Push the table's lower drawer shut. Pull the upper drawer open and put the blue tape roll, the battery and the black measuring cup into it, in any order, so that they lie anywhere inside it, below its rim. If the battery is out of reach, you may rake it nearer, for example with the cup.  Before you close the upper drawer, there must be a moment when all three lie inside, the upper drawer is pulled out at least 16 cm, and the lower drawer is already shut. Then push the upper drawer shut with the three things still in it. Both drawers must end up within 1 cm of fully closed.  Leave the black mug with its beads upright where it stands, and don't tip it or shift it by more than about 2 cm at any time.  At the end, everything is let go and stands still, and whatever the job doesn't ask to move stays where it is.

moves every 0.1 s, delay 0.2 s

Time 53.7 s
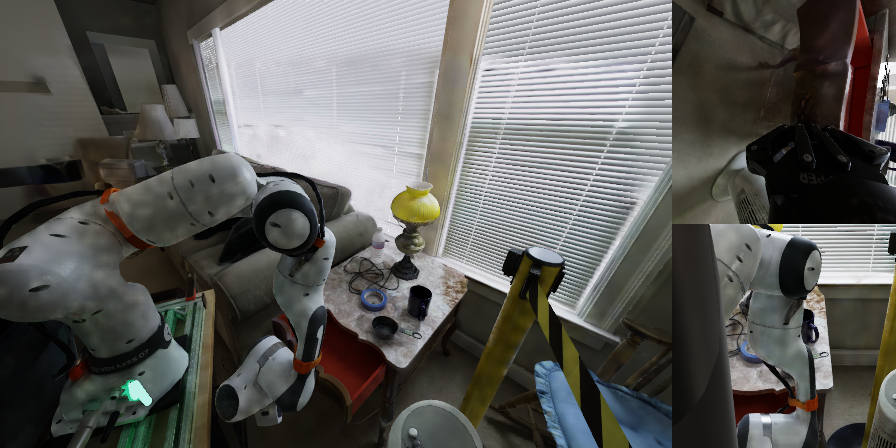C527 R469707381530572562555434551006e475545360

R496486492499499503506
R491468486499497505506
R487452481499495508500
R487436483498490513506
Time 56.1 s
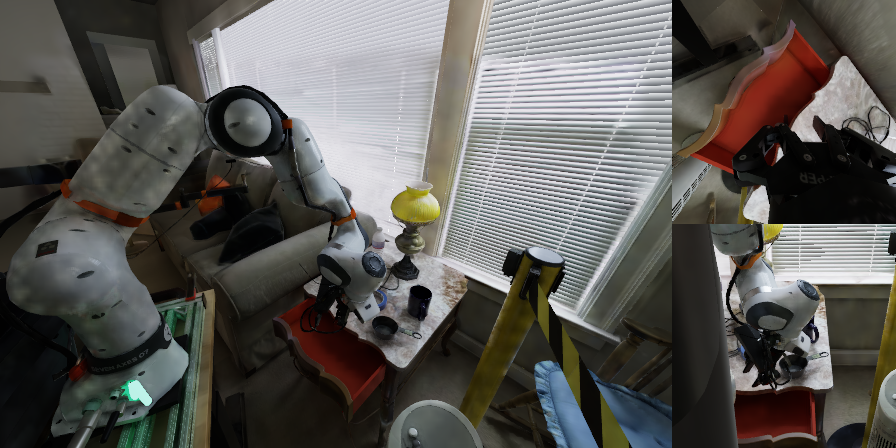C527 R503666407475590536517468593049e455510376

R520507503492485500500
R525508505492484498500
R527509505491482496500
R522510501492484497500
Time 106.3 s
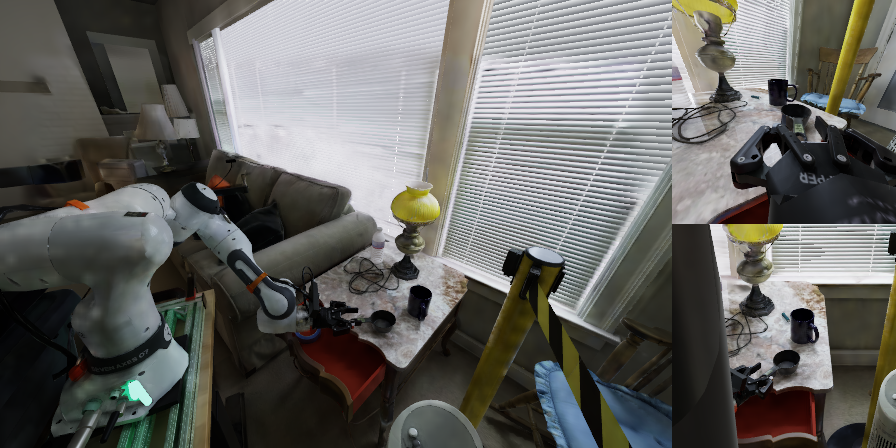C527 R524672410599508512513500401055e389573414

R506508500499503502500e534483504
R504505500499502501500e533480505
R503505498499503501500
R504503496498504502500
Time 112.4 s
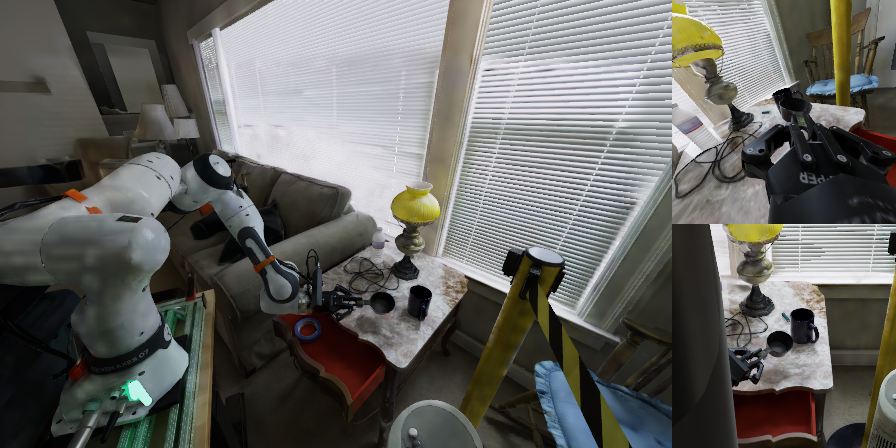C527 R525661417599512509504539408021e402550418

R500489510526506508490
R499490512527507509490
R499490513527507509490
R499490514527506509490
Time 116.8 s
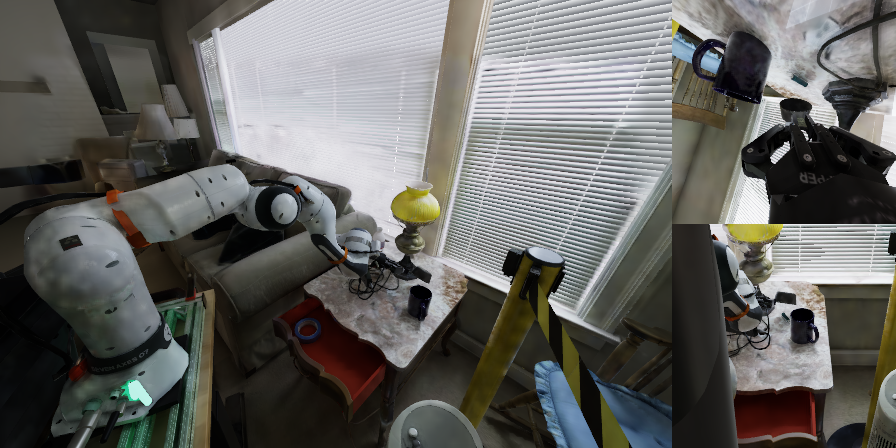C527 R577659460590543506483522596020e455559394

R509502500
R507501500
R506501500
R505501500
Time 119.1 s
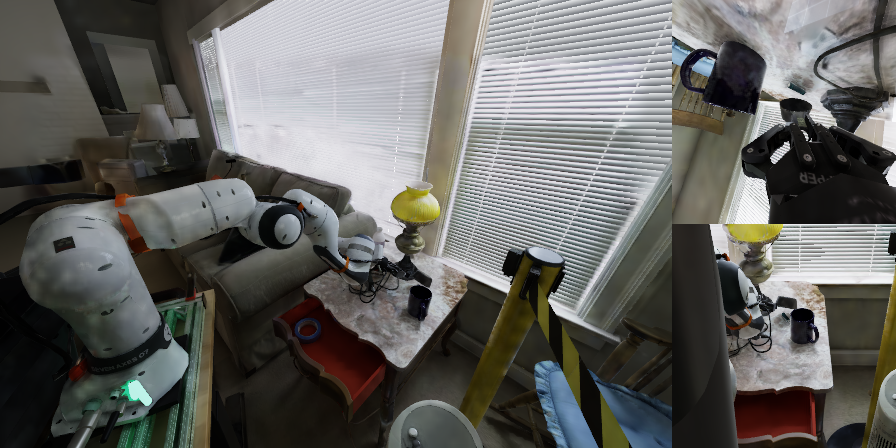C527 R579665460589545506483522596020e457568390

R503509498
R503507498
R504505498
R504504498
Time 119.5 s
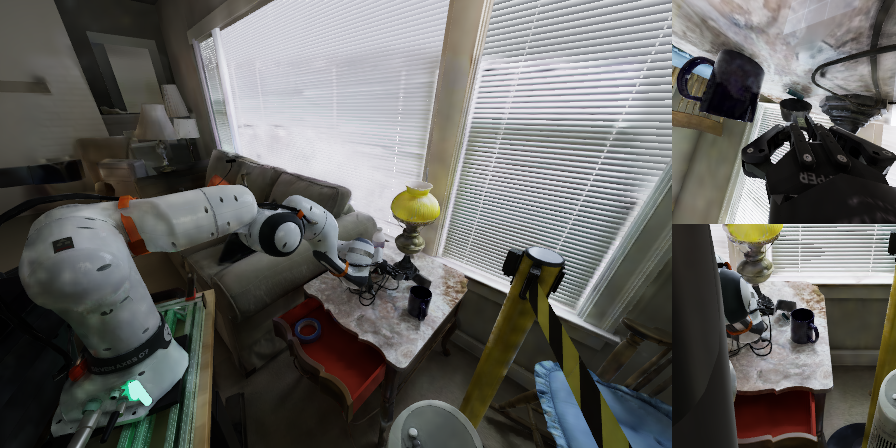C527 R579668460589545506482522596020e457572389

R504502497
R503502497
R502502496
R502501496
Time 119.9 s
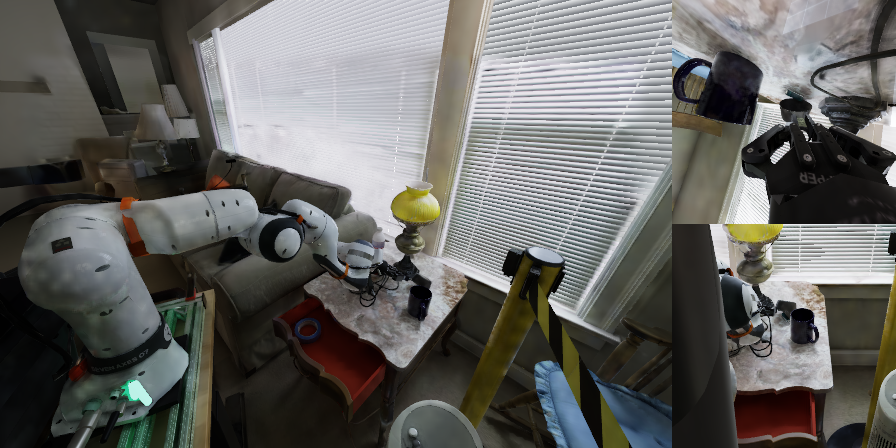C527 R579669460589545507482521596020e456575388

R501501496
R501501496
R501501497
R501501497
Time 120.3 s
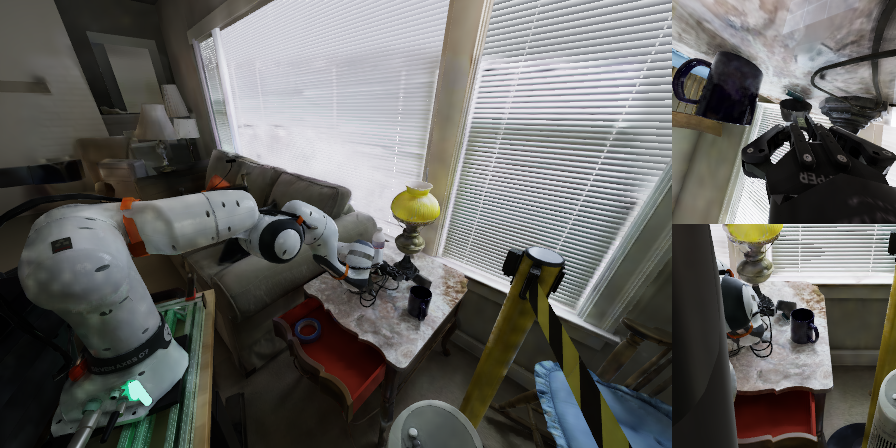C527 R579669460589545506483521596020e456576387

hold
hold
hold
hold
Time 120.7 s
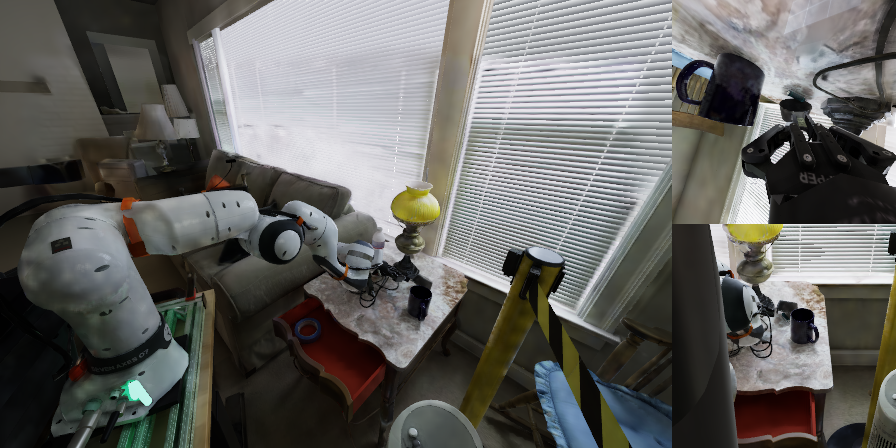C527 R579670460589544505484522596020e456576387

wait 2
R497500500
R494500499
R490501497
R486501495
R481500493
R477498492
R475495490
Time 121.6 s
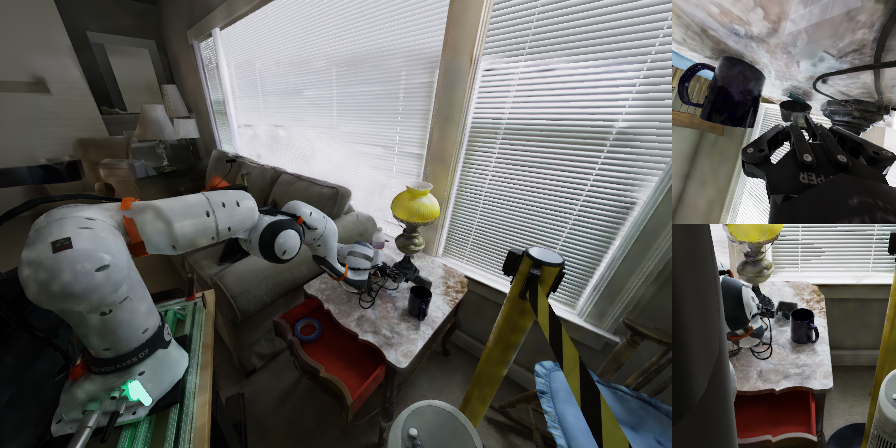C527 R578671459590544505483522596020e456575388

R475492488
R475490485499501500490
R475489483
R475489482
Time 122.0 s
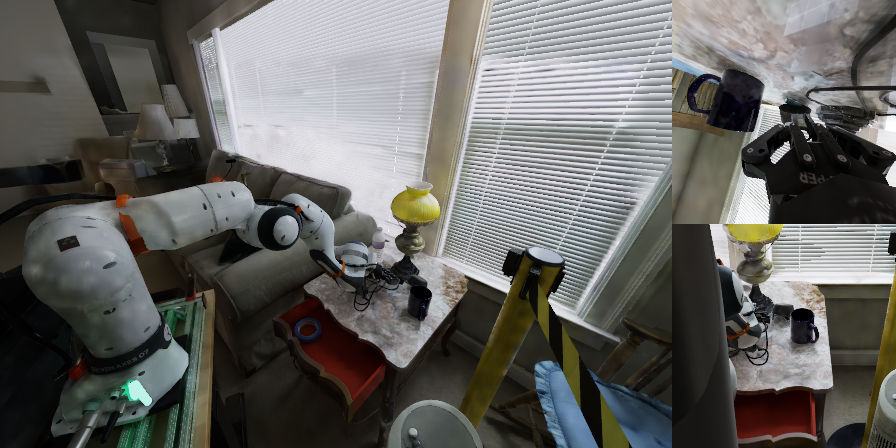C527 R573673459590544506483522596020e454570392

R475488482
R475488481500501499490
R475487481
R475487481
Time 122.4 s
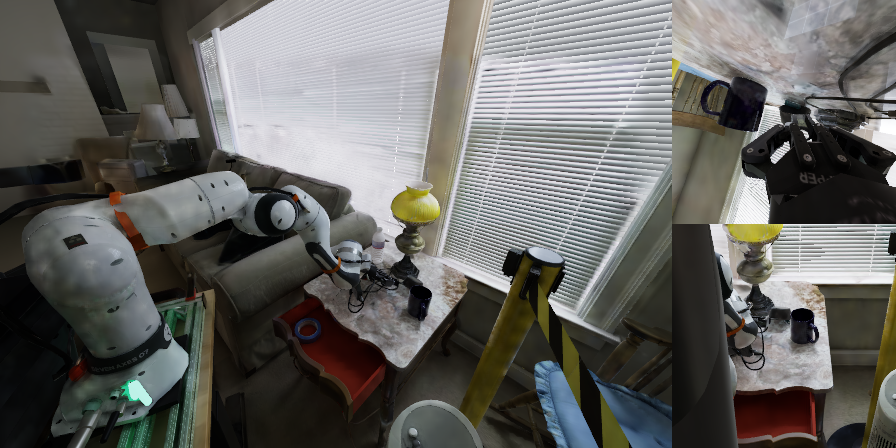C527 R568673457590544506482523596020e452564396

R475486481500501499490
R475485480
R476485480e488461511
R476484480500501499490e488462509
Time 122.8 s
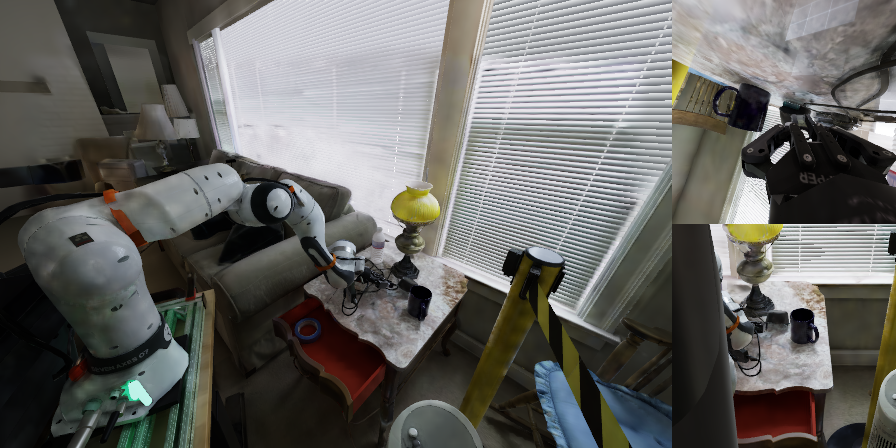C527 R561674454590543506482524595020e449558400

R476484479
R476484480500501500490
R475484480
R475484480500500500490
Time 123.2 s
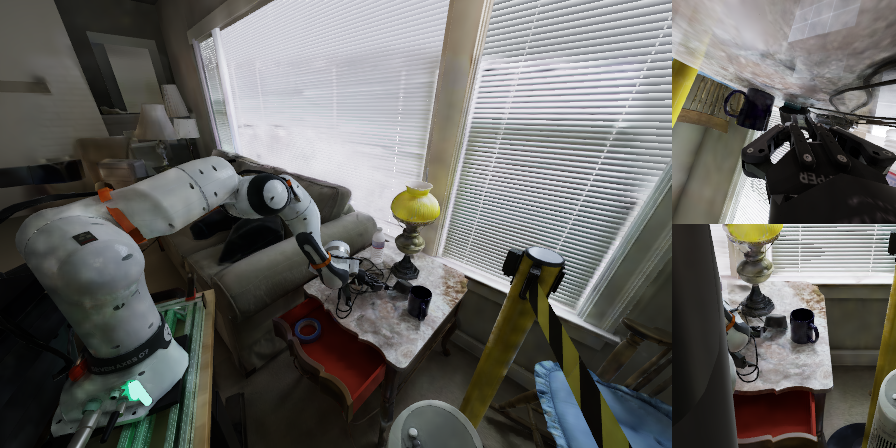C527 R555674451590543505482526595020e446554402

R475484480
R475484479
R475484478501500499490
R476483477e493465501
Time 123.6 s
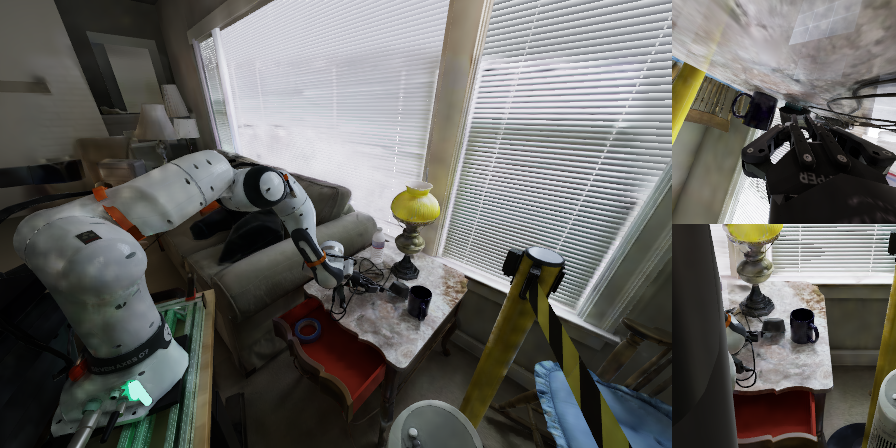C527 R550674448590543505481528594020e444549403

R476483477e495465499
R477483477501500499490
R477483477
R478483477
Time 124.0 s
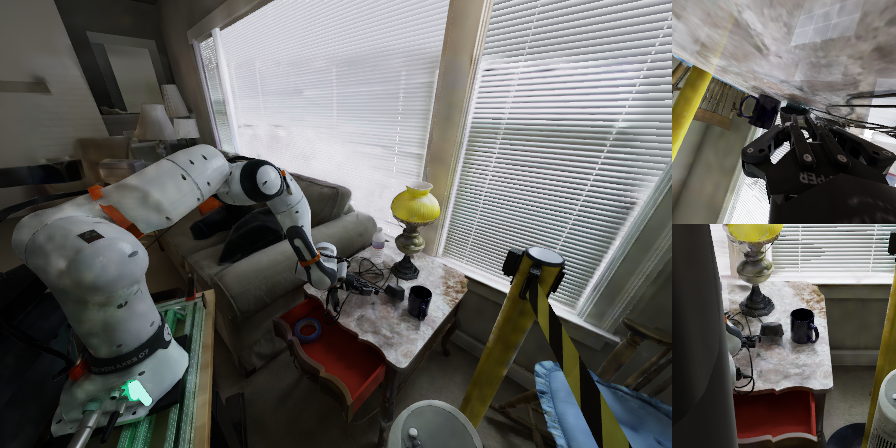C527 R544674444591542505481529594020e442545405

R478483478501500500490e499467495
R478483480e501468493
R479483481
R482484480
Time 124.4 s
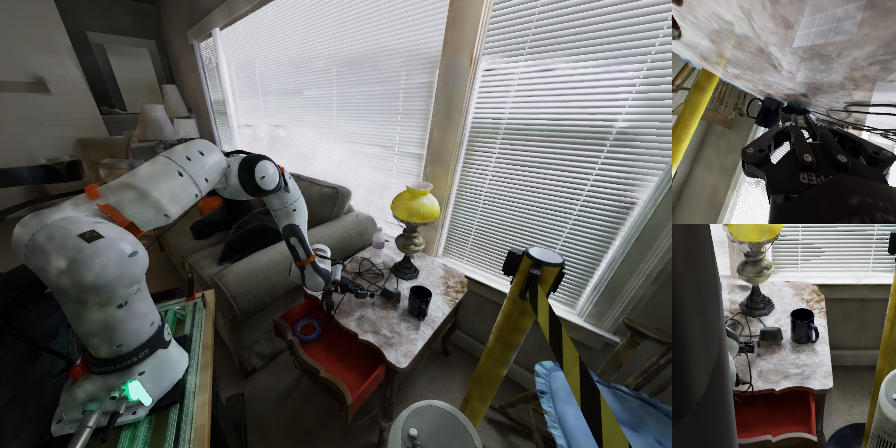C527 R539674440591541505481531593020e441542405

R484483480502500500490
R486484482e506473490
R487484483e508474488
R490485486
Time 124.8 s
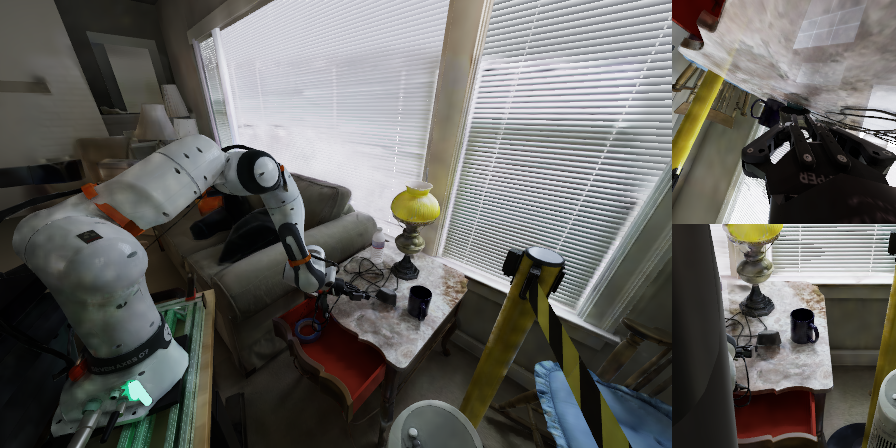C527 R534674437591541505480532593020e441539404

R492485485
R493484486
R492484488e509477488
R492485488502500501490e511478486
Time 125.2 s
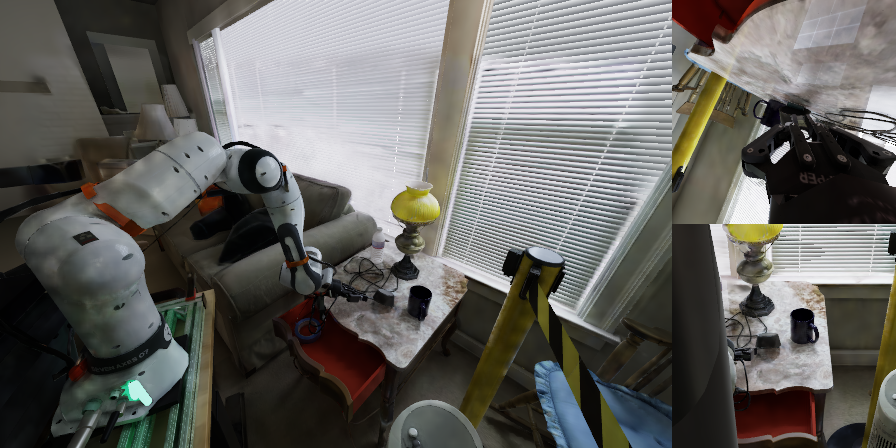C527 R532674435591541505480532593020e443537402

R493486488
R495486487
R496485489
R495485490e509482487
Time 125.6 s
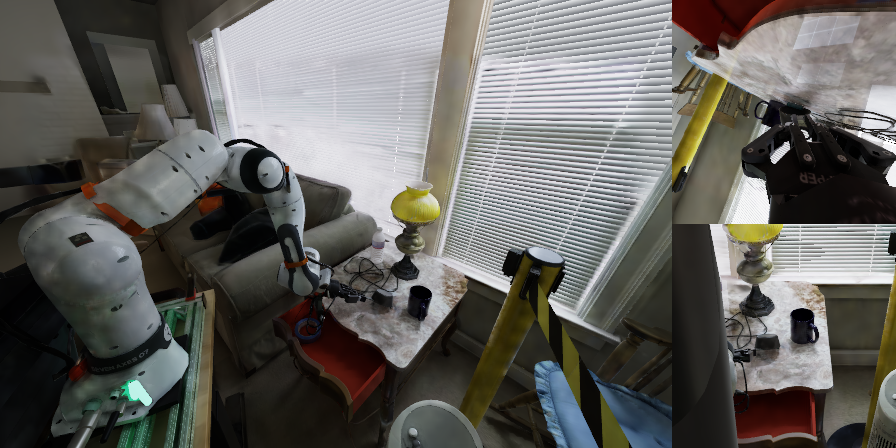C527 R530674434591541506480531593020e445536401

R495486491e508482488
R496487491
R498487490
R498486491
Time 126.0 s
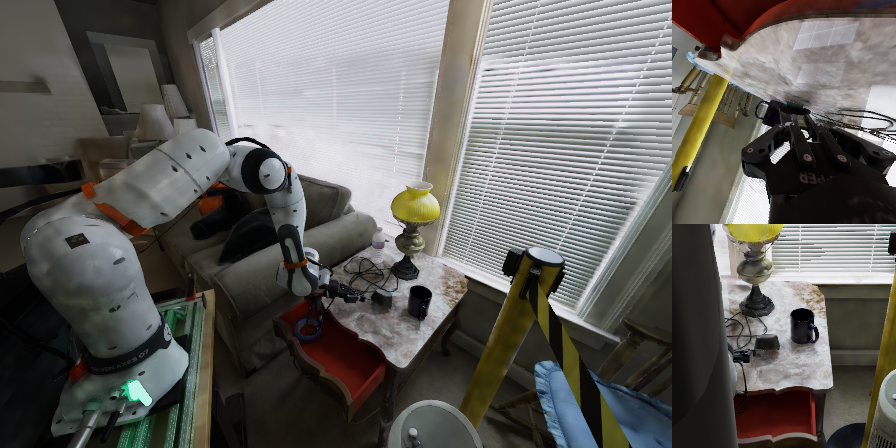C527 R529674434591541505481531593020e447535399

R498486492
R497488492
R496492492
R496497494
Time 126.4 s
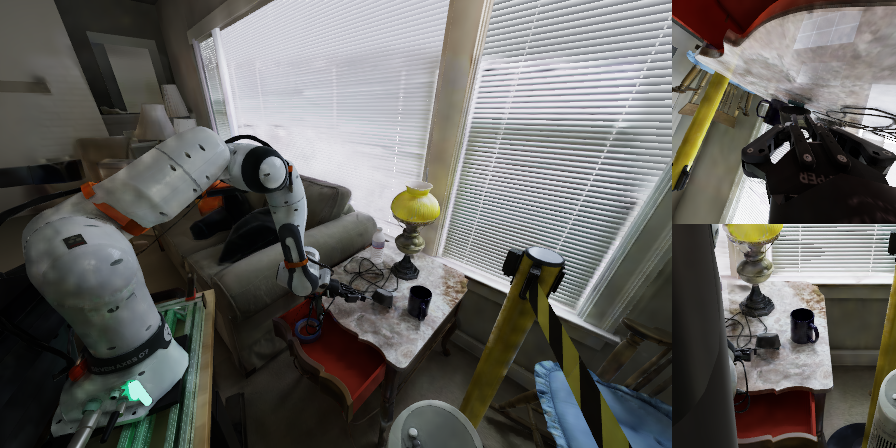C527 R530672433591541506480531593020e448533398

R497501497
R499503499
R500503501
R501503501
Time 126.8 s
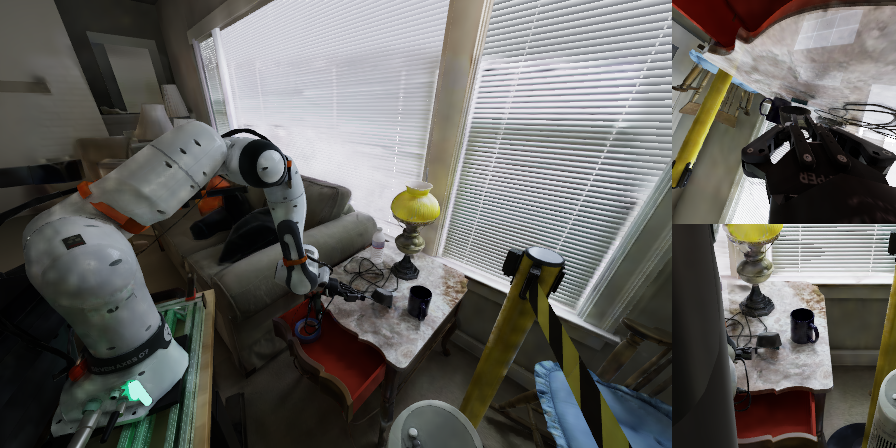C527 R529669431591542506480531593020e447530397

R502503502
R502503501
R502503501
R502503501
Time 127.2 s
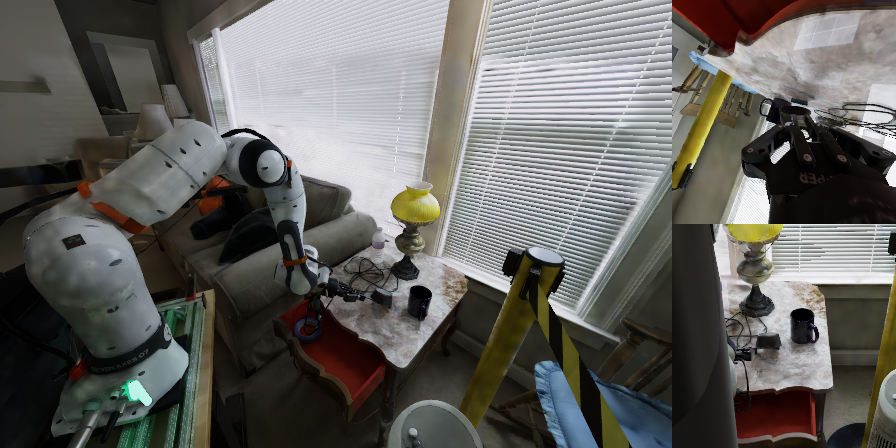C527 R528670431591542506480530593020e447530397

R502503501
R502503501
R502502501
R502502501
R501502501
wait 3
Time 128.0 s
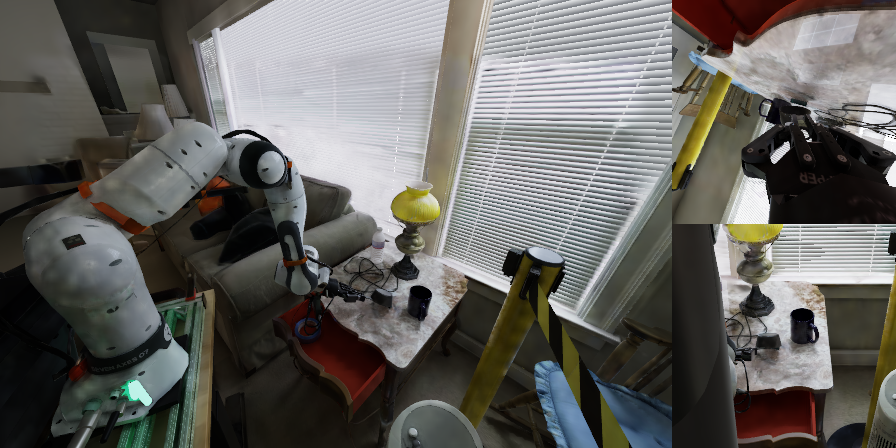C527 R529670432591542506480530593020e448530397

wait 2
R500486500497499499490
R500473500494497499490
R498458498487494499490
R494446495481492499490
R487453488476491500490
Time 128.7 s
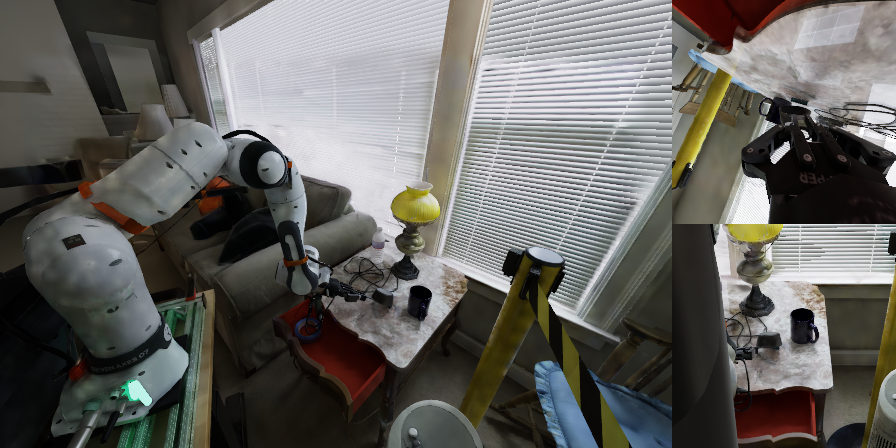C527 R530669432591541506479532592020e447529397

R481465482473492502490
R478478477471493503490
R477486475470494504490
R478489476470494504490
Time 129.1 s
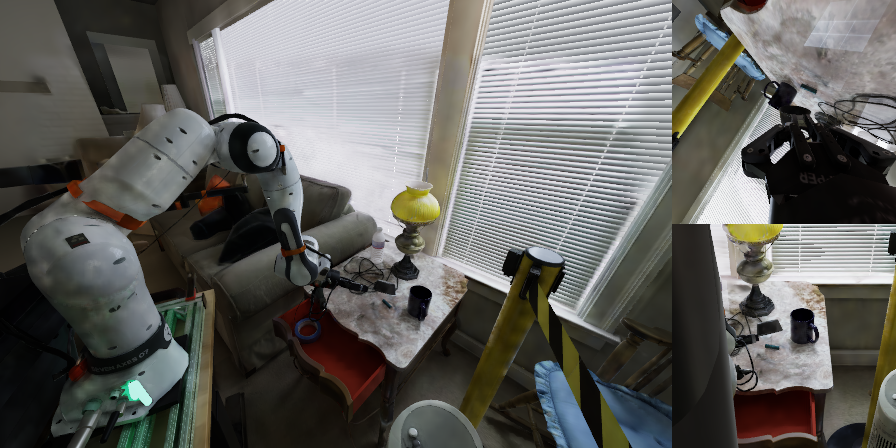C527 R530658431592539506473552581020e444521396

R479489477471495504490
R480488477471494503490
R480488478471494503490
R480487477471494503490
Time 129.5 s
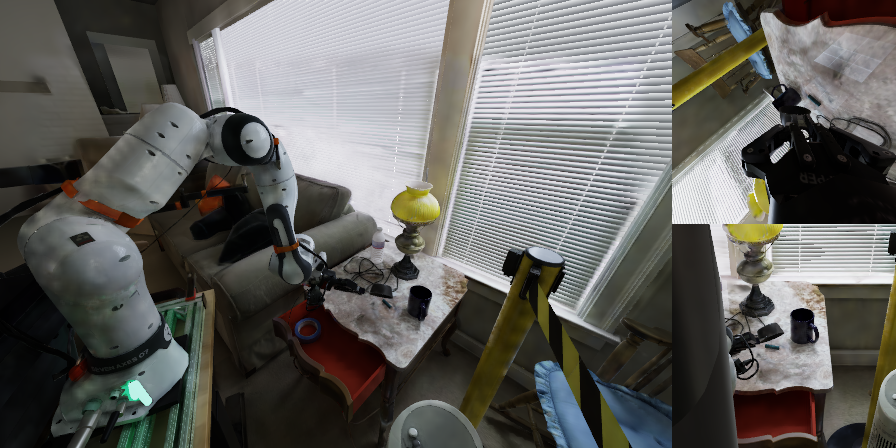C527 R526657425592540501468572562020e441518397

R480487477471495503490
R481486478471495503490
R481486478471495503490
R482487478471495505490
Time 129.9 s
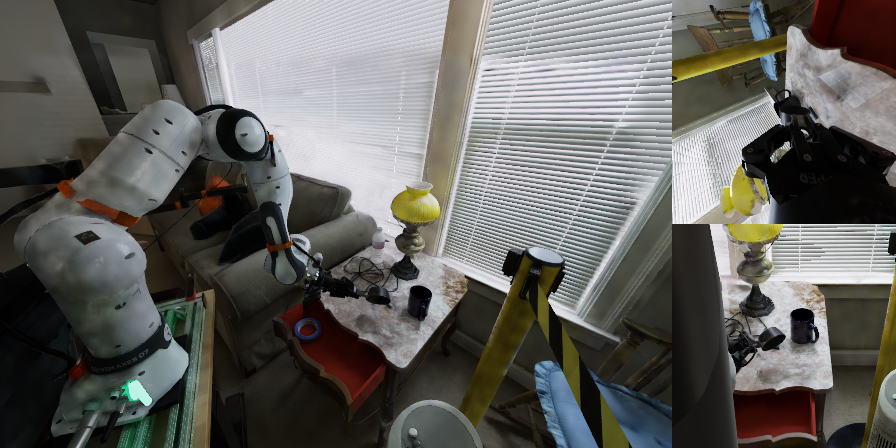C527 R523656419591540496464586537020e437516398

R482487477471495506490
R483489476472495508490
R483490476473496511490
R483492476473497513490
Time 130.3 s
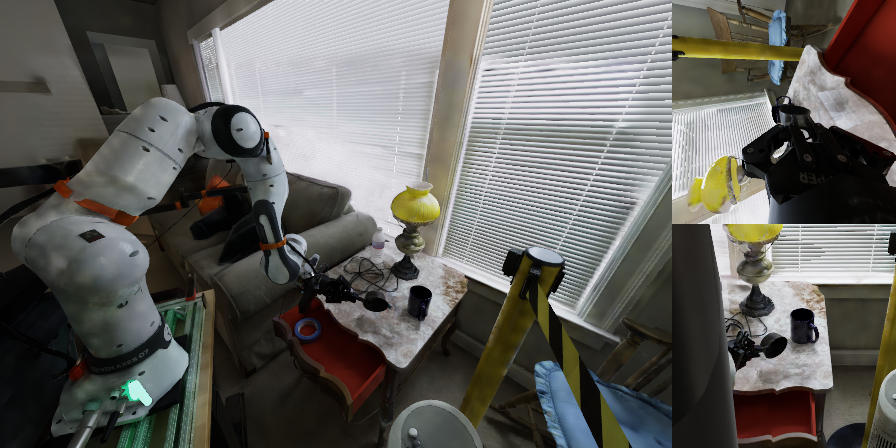C527 R520655414591540490460591509020e435515398

R483492477473498514490
R482493478474498514490
R482494479474497514490
R482495479475497515490
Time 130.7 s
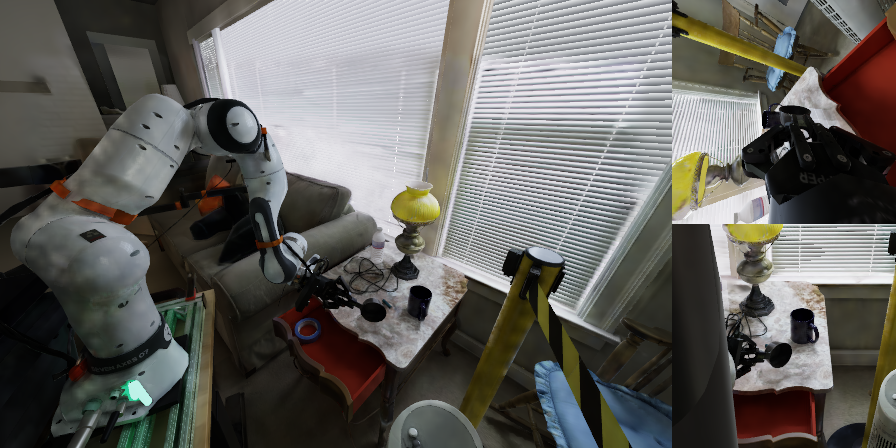C527 R517655408588545482452586483020e434512398

R482495478475497515490
R482495479475498515490e491487496
R482495479475498515490e491488497
R482495480475497515490
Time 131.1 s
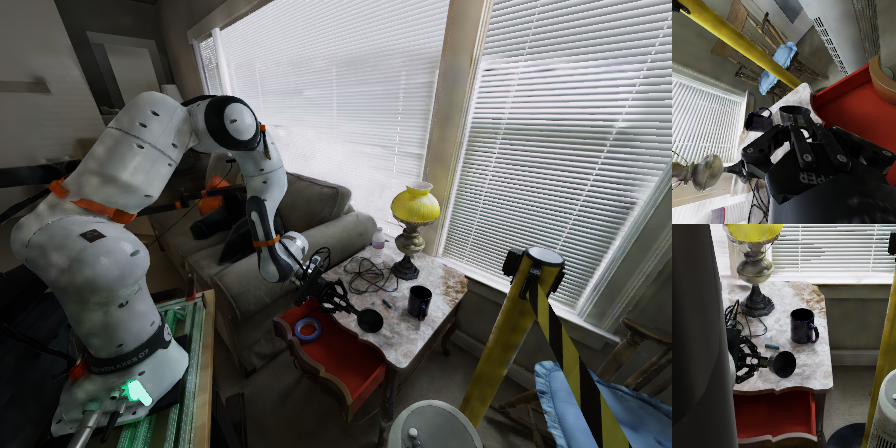C527 R515656402583548472444573460020e434511397

R481495481475497515490
R482495480475497515490
R483495480475497514490
R484497480475497514490
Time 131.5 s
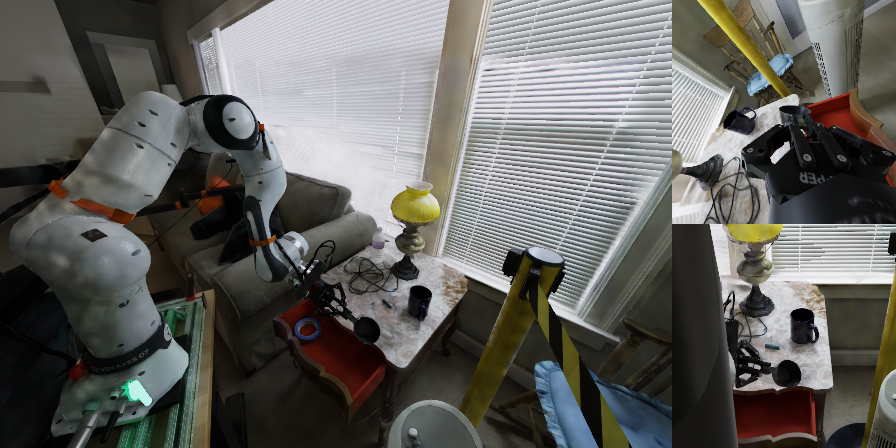C527 R512656396578550462438552441020e433511397

R484499480475497513490
R486514484477498512490
R487529488479498512490
R490530493485499509490
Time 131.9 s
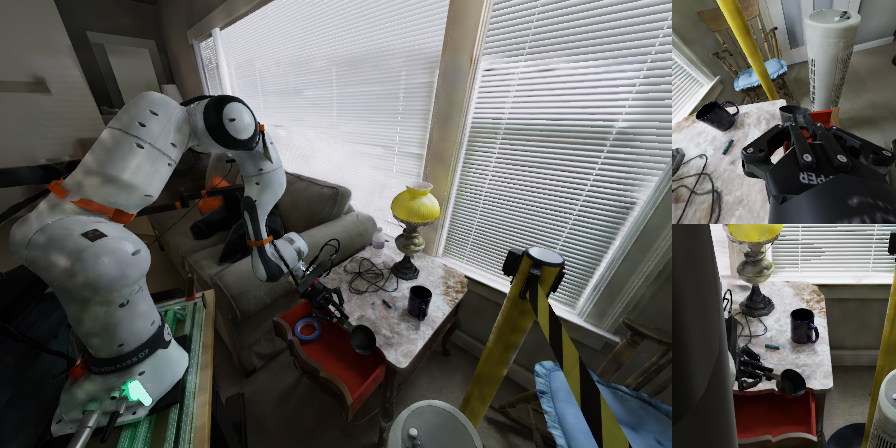C527 R509657390573549453435528429020e433512398

R494539498488500508490
R497543500491501507490
R499541502493501506490
R500544503494501506490
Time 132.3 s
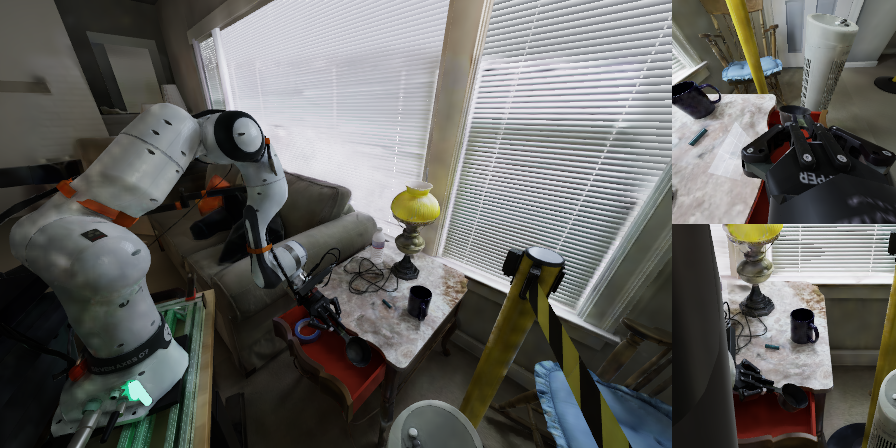C527 R506665387571548448436512424020e435520401

R500546502494502507490
R499542502495502506490
R499538502496502505490e506536506
R498533503498503504490e504531505
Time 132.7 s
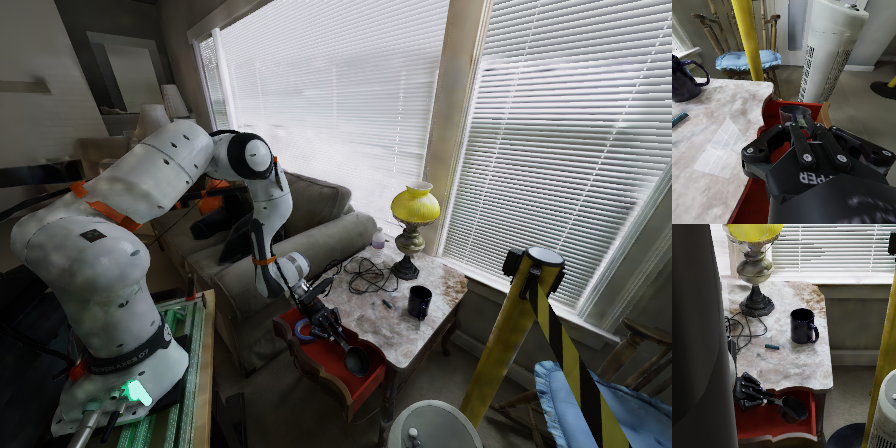C527 R506677387569548446437504423020e437531404

R497529504499503503490
R494524507501502504490
R491521510503502506490
R488518511505502508490
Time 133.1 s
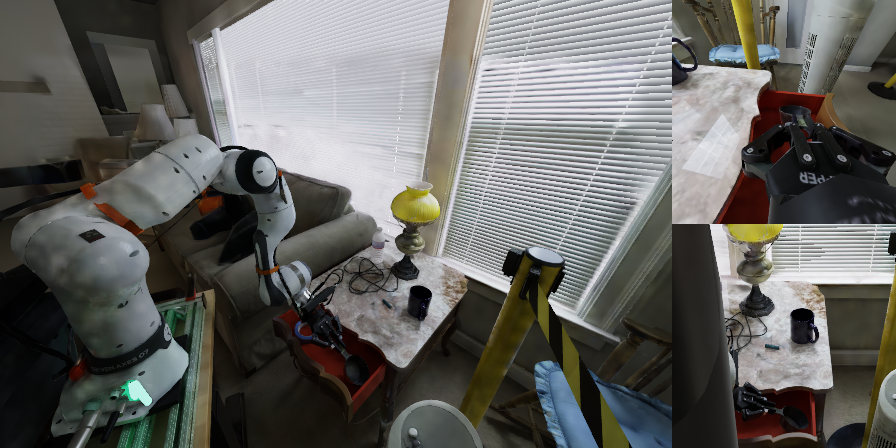C527 R507686386568547444436501423020e439539406

R486516512506502509490
R485517512507502510490
R483520513508502511490
R486516510506502510490
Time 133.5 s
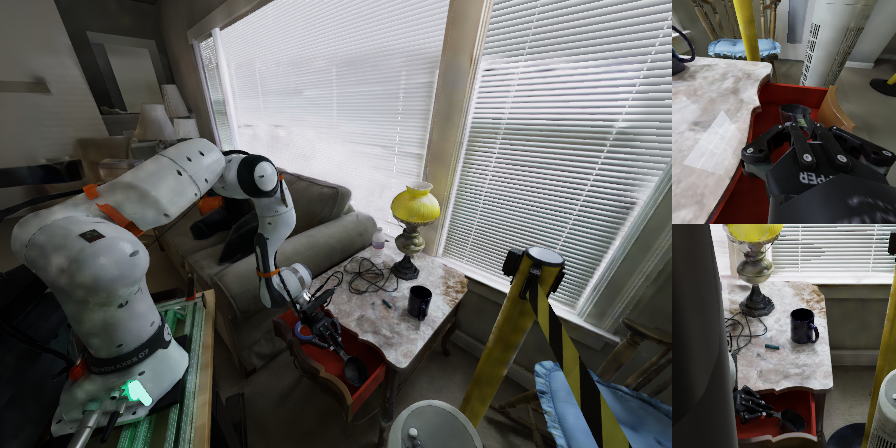C527 R505690388567550446436501423020e439542406

R488515509506502509490
R488515509505502509490
R488515509505502509490
R490513508504501508490
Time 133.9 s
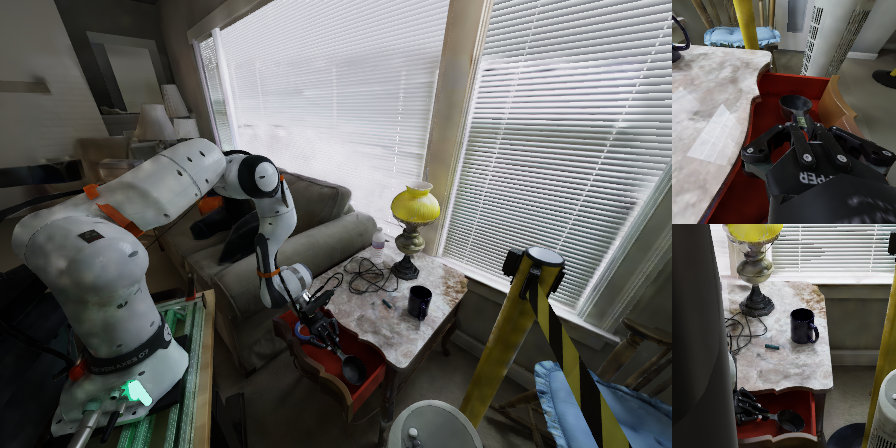C527 R503693390564556447436501423020e440542405

R490514507505501508490
R489515508505501508490
R489515508505501508490
R490514507504501508490
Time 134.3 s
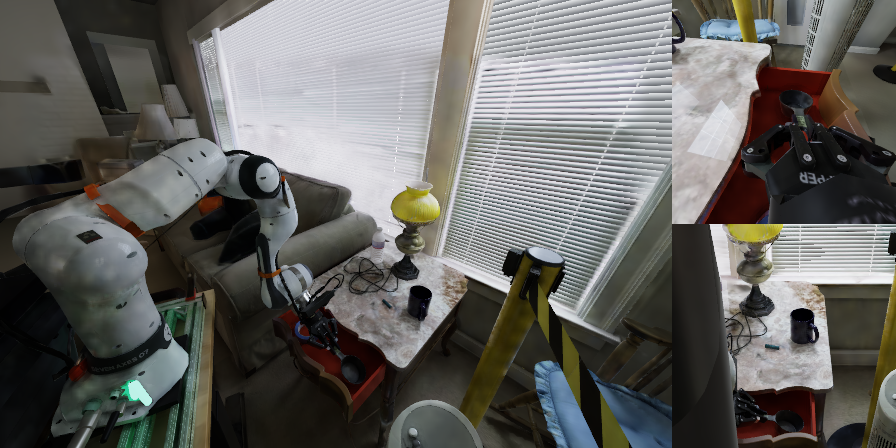C527 R502695391562559448435501424020e441542405

R490513507504500507490
R491512506503500507490
R492510506503500506490
R493509505503500505490
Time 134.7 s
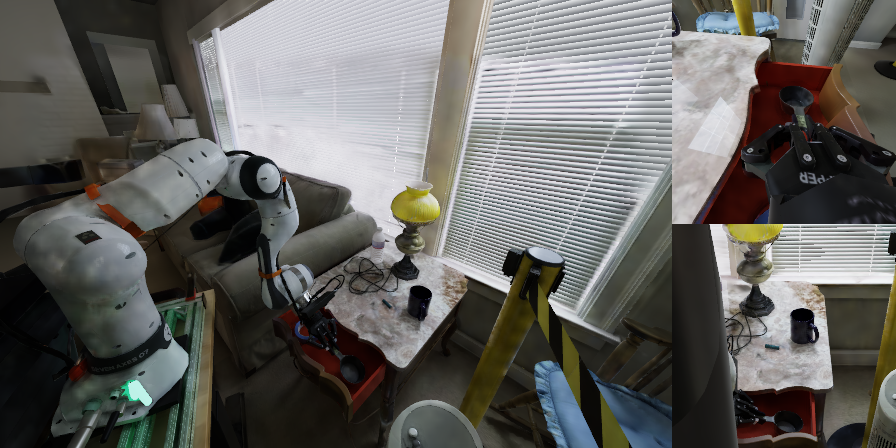C527 R501697392560561449435501424020e441542404

R493509505503501505490
R493509505503501505490
R495507504502501504490
R497505503501500503490
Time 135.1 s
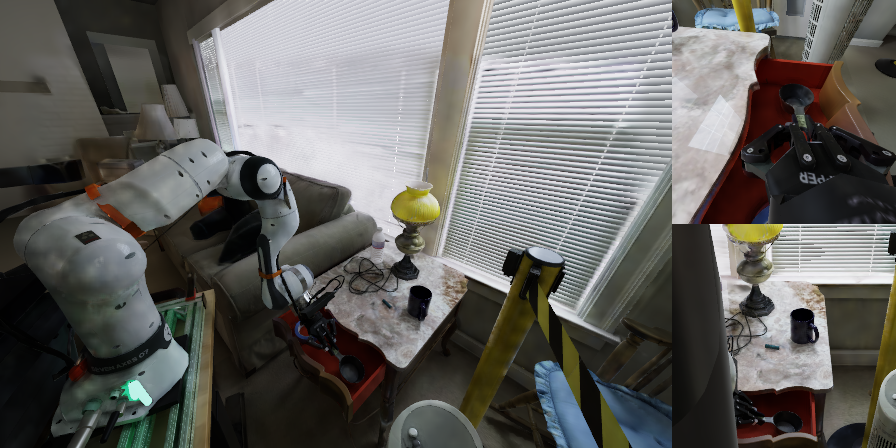C527 R500698392559563450435501424020e442542404

R498502502
hold
hold
hold
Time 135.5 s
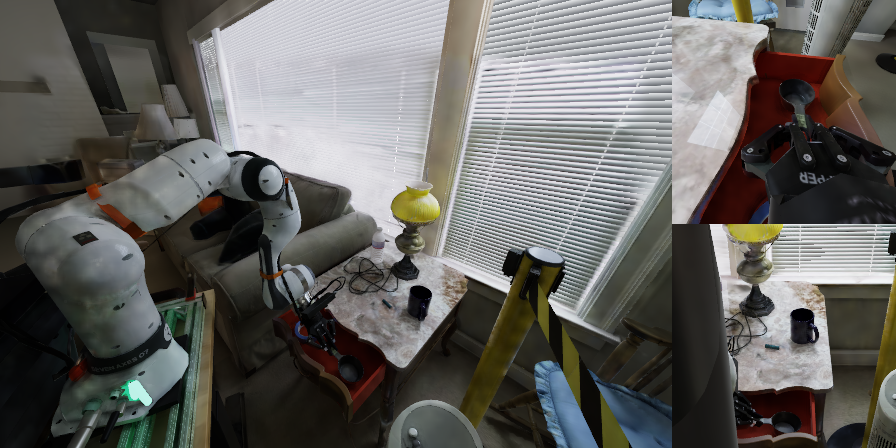C527 R499699393557566451435500424020e443542403

hold
hold
hold
R501499499500500499518
R501499499500500499518
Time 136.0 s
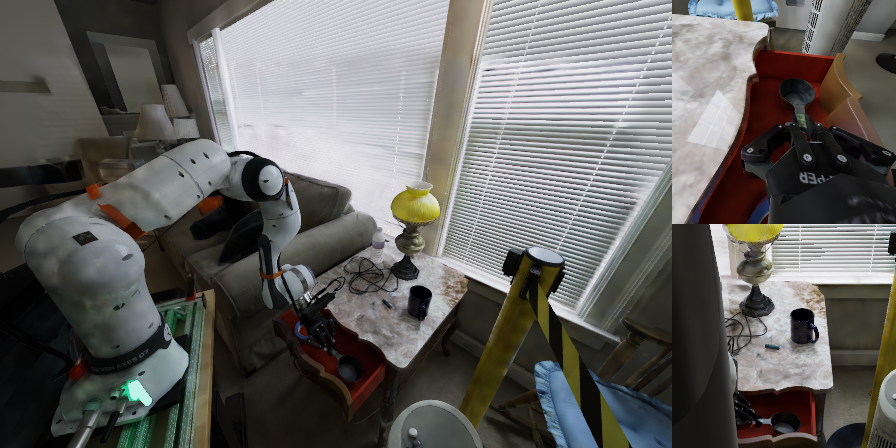C527 R499699393557566451435500424020e443542403

R501499499500500499518
R501499500500500499510
R501498500
R501498500
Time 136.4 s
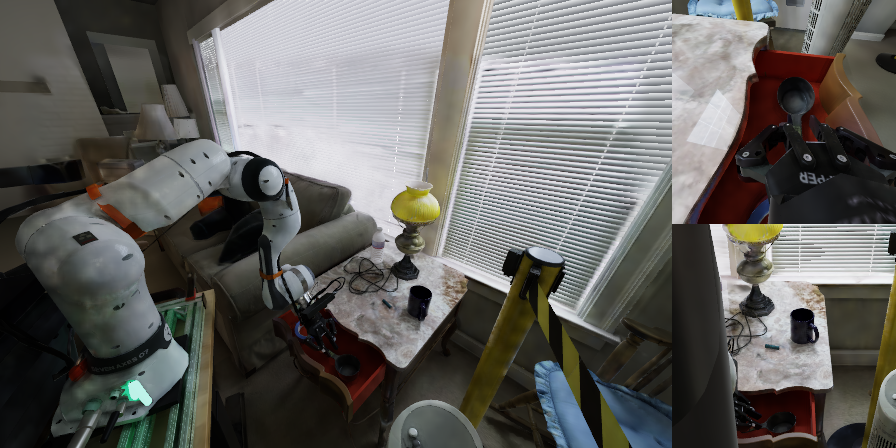C527 R499699393557566451435500424038e443542403

R501498500
R501498500
R501498500
R501498500
R501498500
hold
R500487501501501501500
R499476501503502502500
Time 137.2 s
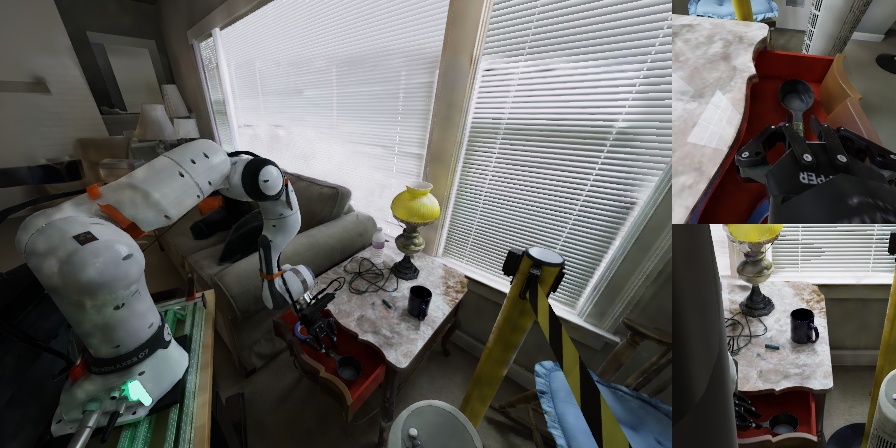C527 R499699393557566451435500424039e443542403

R499457502507504506500
R497440501511506510500
R498430500515508514504
R499425497517509517500
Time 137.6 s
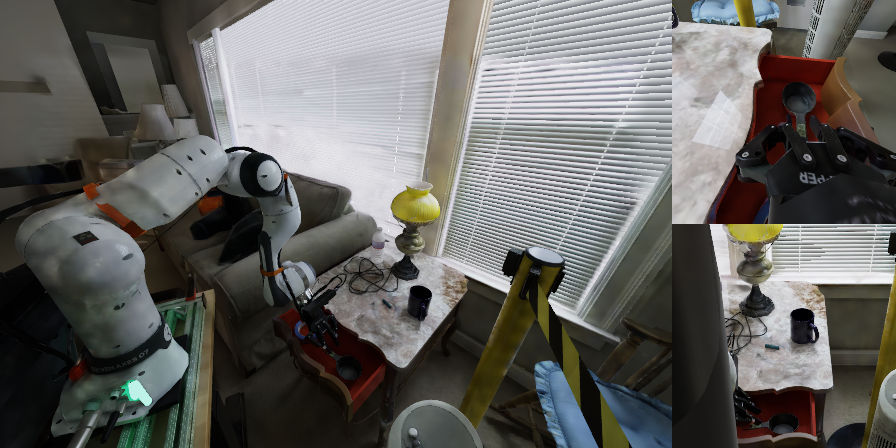C527 R500695395556568453434502425039e443537402

R507431502518510519500
R513439508519510520500
R519457517517508518500
R523473524514506515500
